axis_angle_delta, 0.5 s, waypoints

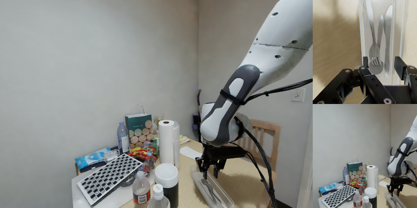R 509 -72 88, 0 0 -100, 50 87 0, 48. Camera 259 403 510, 80 -58 -15, -59 -80 -4

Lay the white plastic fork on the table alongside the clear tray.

position: 0.9 -0.3 -5.5; rotation: -0.30 -0.10 0.95 0.6; gripper: 2.8
